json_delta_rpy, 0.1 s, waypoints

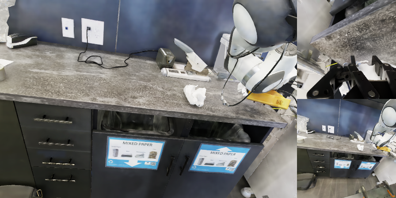R 613 -345 84, 35 -49 -80, 68 72 -14, 38. Camera 28 367 451, 81 -25 -53, -18 -97 18

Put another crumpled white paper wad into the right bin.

{"arm": {"position": {"x": -11.2, "y": 8.5, "z": 3.3}, "rotation": {"roll": 2.6, "pitch": 0.9, "yaw": -0.7}, "grip": 0.00}}
